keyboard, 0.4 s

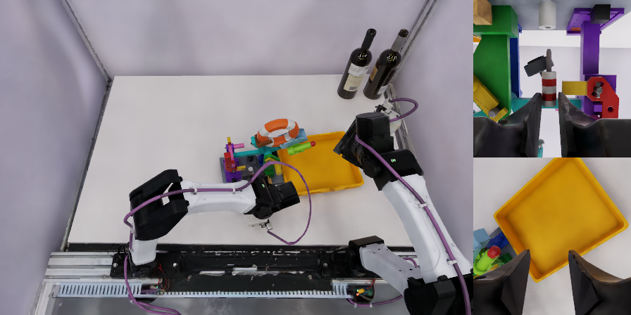R 283 744 442, 12 68 72, 85 31 -44, 41. L 21 852 428, -11 70 70, -99 0 -16, 13. Camera 970, -2 87 49, 100 3 0

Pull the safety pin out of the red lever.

L> a1 f5 s1 x13
